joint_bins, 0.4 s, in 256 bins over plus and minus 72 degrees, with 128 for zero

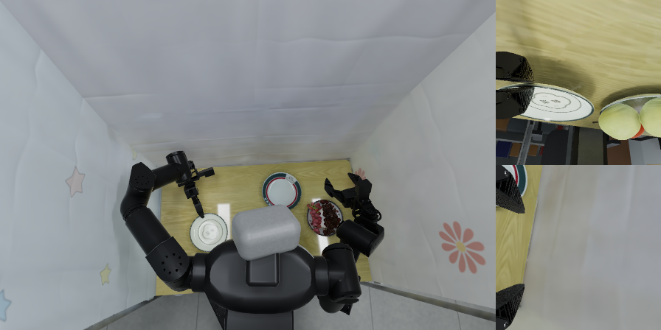R joints 18 -7 -28 -154 19 70 60, 380 -340 244, 80 21 -57, 26 -97 1, 92. L joints -78 44 -122 -79 52 41 -78, 217 249 48, -77 -35 -54, -50 -22 84, 4. Camera 57 45 1373, 30 0 -95, 3 -100 1

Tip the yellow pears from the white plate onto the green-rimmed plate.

128 128 128 128 128 128 128 255 131 126 129 132 128 127 128 0
